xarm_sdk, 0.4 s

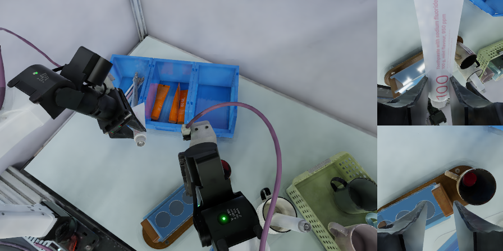R 297 42 187, 47 47 -75, 69 -72 -1, 33. L 306 230 217, 37 -26 -89, 75 -48 46, 23. Camera 149 -28 770, 38 24 -89, 52 -86 -2
right.set_servo_cartesian([297.0, 42.3, 186.7, -179.0, -41.8, 43.3])
right.set_gripper_position(327)
left.set_servo_cartesian([305.6, 229.9, 217.0, 152.9, 1.2, 57.1])
left.set_gripper_position(230)

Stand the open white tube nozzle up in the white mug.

right.set_servo_cartesian([251.2, 147.9, 247.0, -179.0, -65.4, 43.0])
right.set_gripper_position(479)
left.set_gripper_position(0)
